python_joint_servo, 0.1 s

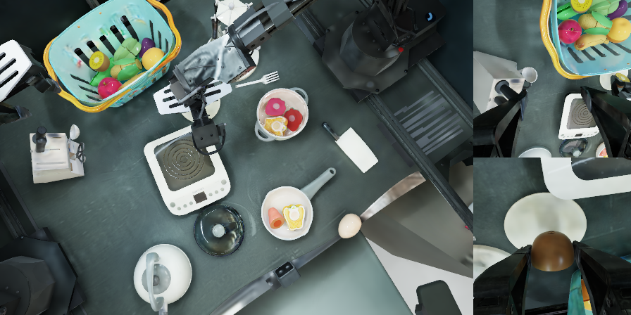R joints -9 22 8 -16 60 -76, 136 -61 44, 21 -3 -98, 29 96 3, 41. L joints 38 -7 13 1 71 -53, 221 178 216, 14 -19 -97, -2 -98 19, 60. Camera -123 13 716, 13 -10 -99, -58 -81 1
right.servo_j([-0.160, 0.389, 0.132, -0.277, 1.047, -1.319])
right.gripper.move(0.041)
left.servo_j([0.664, -0.122, 0.221, 0.018, 1.234, -0.934])
left.gripper.move(0.060)

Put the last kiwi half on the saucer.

right.servo_j([-0.165, 0.423, 0.144, -0.283, 1.039, -1.299])
right.gripper.move(0.025)
left.servo_j([0.658, -0.135, 0.220, 0.013, 1.253, -0.938])
left.gripper.move(0.062)
